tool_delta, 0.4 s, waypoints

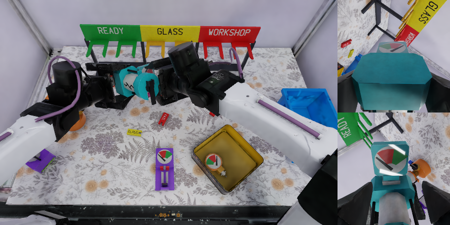R -44 482 391, -44 61 66, 18 78 -60, 73. L -120 485 390, 47 45 76, -12 -82 56, 82. Camera 708, 0 87 50, 100 -1 0

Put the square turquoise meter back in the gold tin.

R503492504501500502501 L498499500501498500459
